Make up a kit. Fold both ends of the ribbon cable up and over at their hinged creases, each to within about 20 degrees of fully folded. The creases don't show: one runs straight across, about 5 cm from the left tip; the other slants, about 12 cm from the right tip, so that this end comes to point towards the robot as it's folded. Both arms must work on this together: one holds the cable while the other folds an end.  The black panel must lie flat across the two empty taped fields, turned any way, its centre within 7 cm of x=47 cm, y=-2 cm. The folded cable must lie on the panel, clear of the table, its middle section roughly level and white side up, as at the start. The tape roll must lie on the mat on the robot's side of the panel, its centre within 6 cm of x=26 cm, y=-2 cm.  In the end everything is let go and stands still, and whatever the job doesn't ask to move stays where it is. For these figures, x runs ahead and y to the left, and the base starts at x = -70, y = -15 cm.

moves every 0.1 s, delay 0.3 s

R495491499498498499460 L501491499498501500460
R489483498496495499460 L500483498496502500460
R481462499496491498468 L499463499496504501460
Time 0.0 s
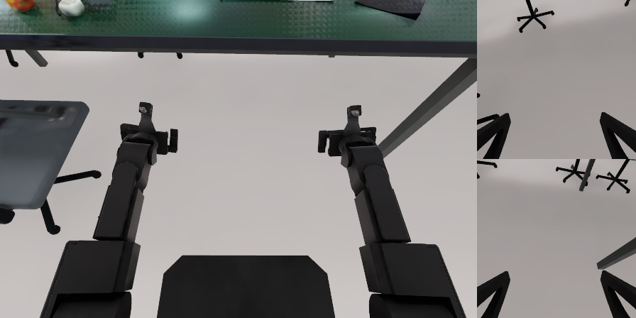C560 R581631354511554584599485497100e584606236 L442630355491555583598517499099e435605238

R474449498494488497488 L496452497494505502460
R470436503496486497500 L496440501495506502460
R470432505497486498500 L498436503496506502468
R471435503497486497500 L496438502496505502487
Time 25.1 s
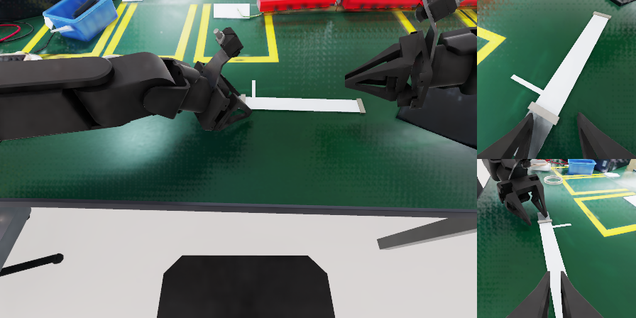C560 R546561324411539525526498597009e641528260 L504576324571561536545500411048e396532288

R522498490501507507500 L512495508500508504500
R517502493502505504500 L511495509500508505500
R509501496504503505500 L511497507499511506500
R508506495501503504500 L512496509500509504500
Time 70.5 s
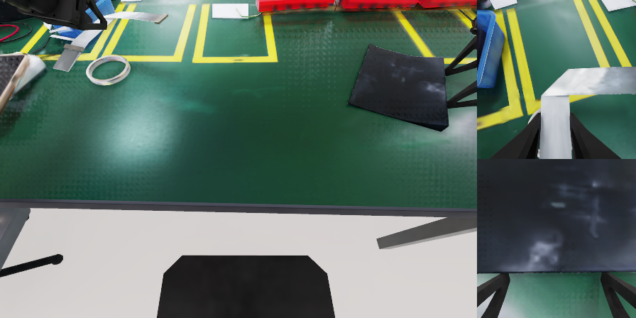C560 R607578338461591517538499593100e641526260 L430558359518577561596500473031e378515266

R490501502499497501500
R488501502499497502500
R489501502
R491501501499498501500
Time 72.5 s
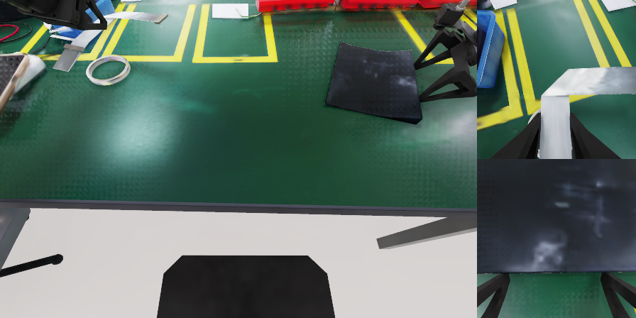C560 R594578342459590513528499596100e637528268 L430558359518577561596500473031e378515266

R486500501
R488500500
R488500500
R487500500
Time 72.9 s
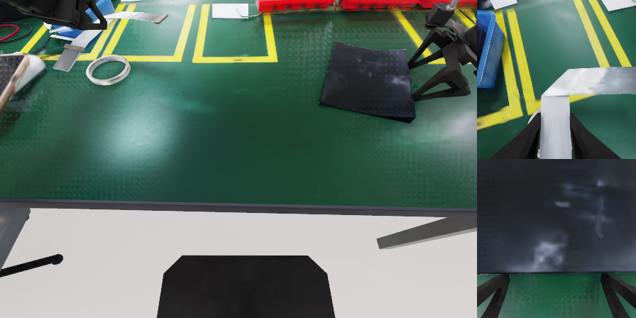C560 R591578343459591512527499596100e636529270 L430558359518577561596500473031e378515266

R486500501
R486500500499498502500
R487500500
R488500500
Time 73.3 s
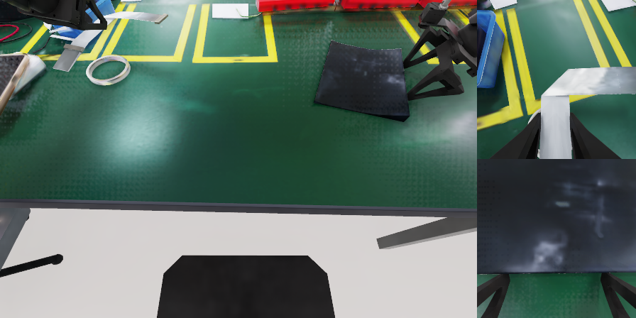C560 R588578344460591512527499596100e635529271 L430558359518577561596500473031e378515266

R487500500
R487500500
R487500500
R487500500
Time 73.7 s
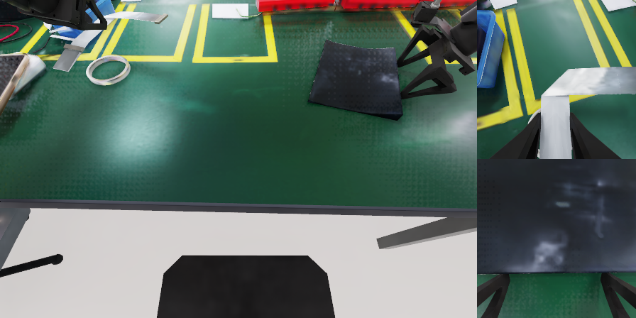C560 R585578345459590512527499596100e634529272 L430558359518577561596500473031e378515266

R487500500
R487500500
R487500500
R487499500
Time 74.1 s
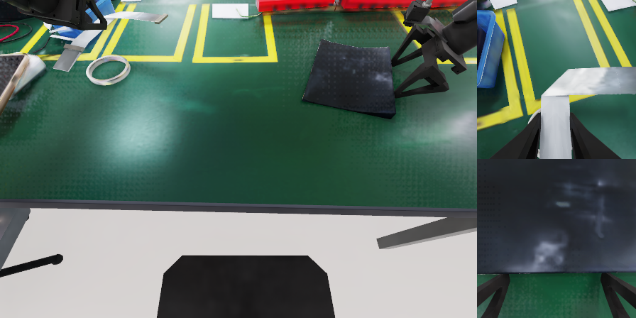C560 R582578346459590512527499596100e633530274 L430558359518577561596500473031e378515266

R488500500
R487500500
R488500500
R487500500
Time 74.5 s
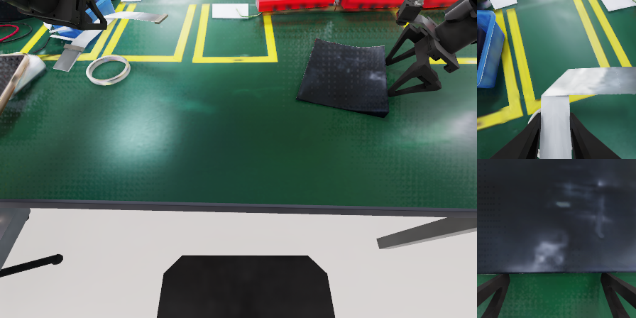C560 R579578346459590512527499596100e632530275 L430558359518577561596500473031e378515266

R487500500
R488500500
R488500500
R488500500
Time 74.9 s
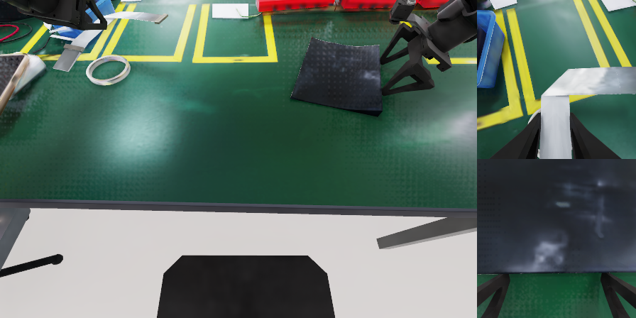C560 R576578347459590512527499596100e631531276 L430558359518577561596500473031e378515266

R488501500
R487501500e497496506
R488501500e497495505
R489500500
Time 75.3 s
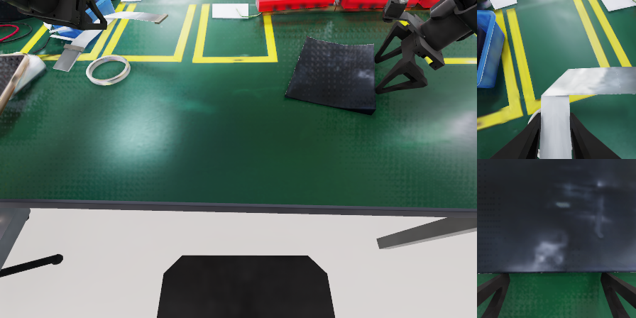C560 R573578348459590512527499596100e630531278 L430558359518577561596500473031e378515266

R488501500
R488501499
R488501499
R489501500
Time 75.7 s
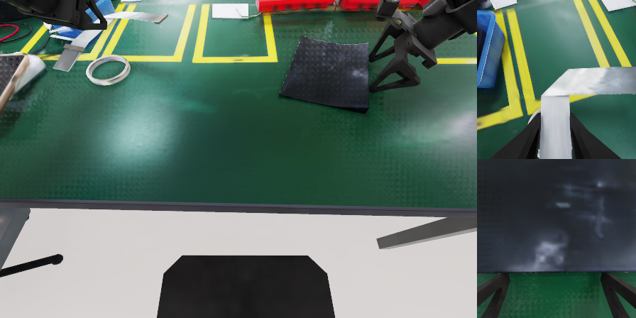C560 R570578349459590512527500596100e629530279 L430558359518577561596500473031e378515266

R488501500
R488501500
R489501500
R489501500
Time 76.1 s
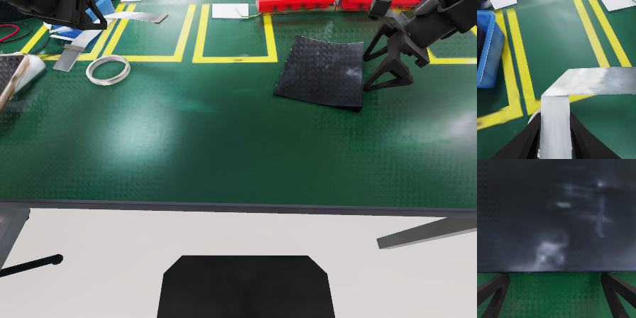C560 R567578349458590512527500596100e628530281 L430558359518577561596500473031e378515266

R489501500
R489501500
R489501500
R489501500
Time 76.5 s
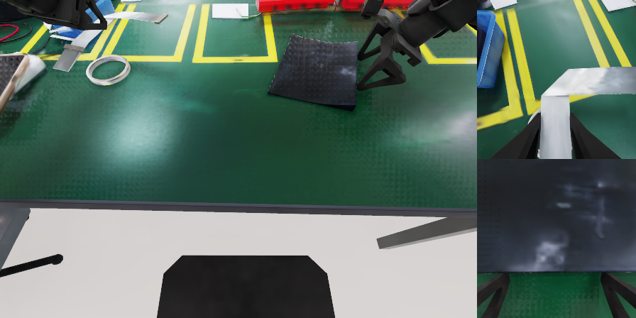C560 R565577350458590512527500596100e627531282 L430558359518577561596500473031e378515266

R489501500
R489501500
R490501500
R490501500
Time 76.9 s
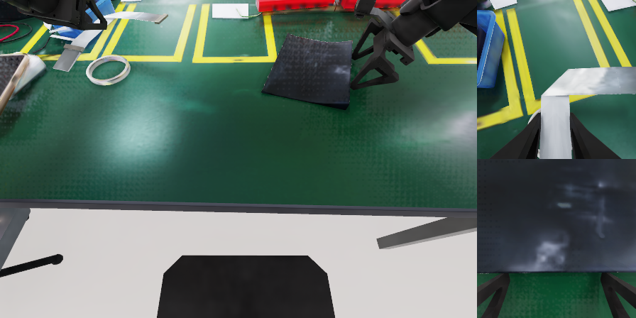C560 R562578351458590512527500596100e625531284 L430558359518577561596500473031e378515266

R490502500e496495506
R489502500e495495506
R490501500
R489501500
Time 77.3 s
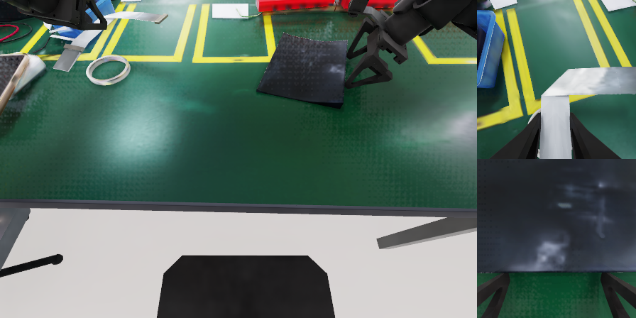C560 R558577351457590512527500596100e624531285 L430558359518577561596500473031e378515266

R490501501
R490502500
R490502501
R491502501
